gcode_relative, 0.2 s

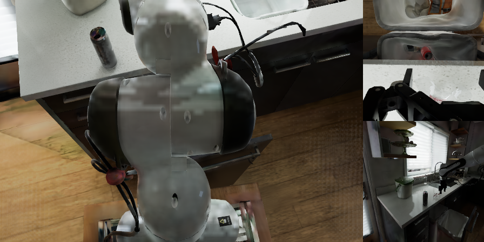R 557 -70 98, -6 -3 -100, -14 99 -2, 84. Camera -47 -1 855, 41 -5 -91, -13 -99 0

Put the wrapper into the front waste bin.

G91 G1 X15.4 Y7.8 Z-0.8 A0.3 B-0.7 C0.4 S83.9
